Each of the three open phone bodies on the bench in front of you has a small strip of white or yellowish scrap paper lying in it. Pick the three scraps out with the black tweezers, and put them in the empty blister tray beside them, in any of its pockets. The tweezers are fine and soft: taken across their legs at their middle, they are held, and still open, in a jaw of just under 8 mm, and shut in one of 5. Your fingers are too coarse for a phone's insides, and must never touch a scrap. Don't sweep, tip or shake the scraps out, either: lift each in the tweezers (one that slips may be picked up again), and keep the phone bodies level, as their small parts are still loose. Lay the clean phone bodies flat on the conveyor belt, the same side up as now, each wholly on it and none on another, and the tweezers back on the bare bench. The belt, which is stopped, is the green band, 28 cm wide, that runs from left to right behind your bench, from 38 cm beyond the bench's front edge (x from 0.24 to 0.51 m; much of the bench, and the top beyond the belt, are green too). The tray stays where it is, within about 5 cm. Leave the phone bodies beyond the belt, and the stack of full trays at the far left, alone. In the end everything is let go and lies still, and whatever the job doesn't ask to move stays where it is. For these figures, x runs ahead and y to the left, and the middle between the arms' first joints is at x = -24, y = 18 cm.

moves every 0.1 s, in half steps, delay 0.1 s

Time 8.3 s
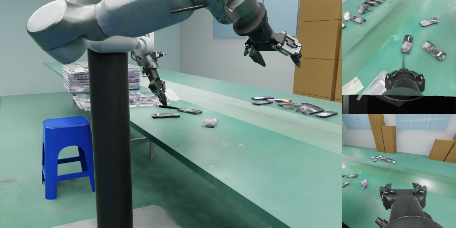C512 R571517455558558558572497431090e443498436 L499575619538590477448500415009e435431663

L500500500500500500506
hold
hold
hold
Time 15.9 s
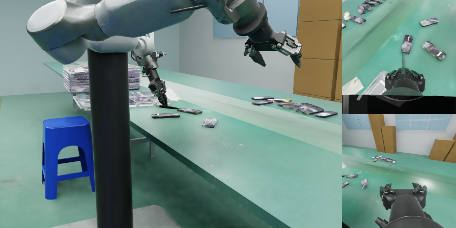C512 R571517455558558558572497431090e443498436 L499575618538590477448500415011e435431663

L500500500500500500495
hold
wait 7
L500472500
L500442500
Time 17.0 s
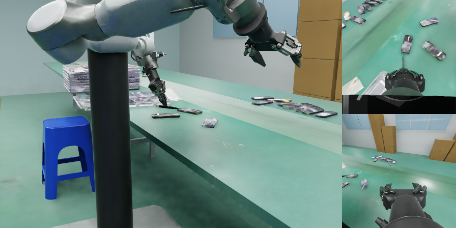C512 R571517455558558558572497431090e443498436 L498573619538590477448500415007e434430663

L503456499
L502486496
hold
hold
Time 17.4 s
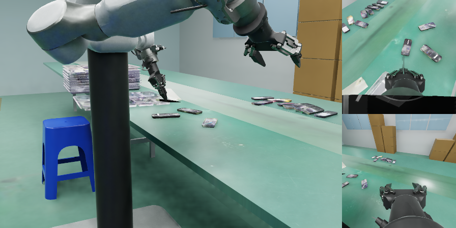C512 R571517455558558558572497431090e443498436 L499567618538589477448500415007e429427663

hold
L505500498500506500500e509498500
L522498490501518498500e527500499
L549496479503534495500e554500498
L571494465503550493500e579504497
